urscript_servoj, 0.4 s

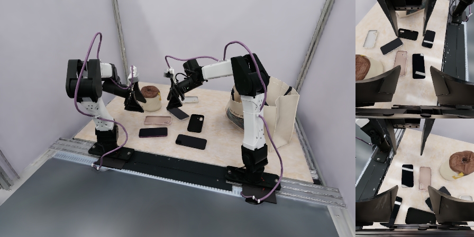R joints 46 107 81 -20 -49 -39, 247 105 166, -23 85 -47, 96 26 0, 86. L joints 17 68 45 -69 68 92, 198 216 165, 24 -90 -37, -97 -26 1, 85. Camera -570 -147 668, 79 20 -57, 24 -97 0
servoj([0.8032, 1.8741, 1.4191, -0.3519, -0.8515, -0.6888]) # right
rq_move(0) # right
servoj([0.2900, 1.1821, 0.7833, -1.2092, 1.1897, 1.6111]) # left
rq_move(3) # left

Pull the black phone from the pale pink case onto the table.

servoj([0.8040, 1.8913, 1.4260, -0.3635, -0.8470, -0.6836]) # right
servoj([0.2900, 1.1857, 0.7833, -1.2078, 1.1897, 1.6111]) # left
rq_move(0) # left
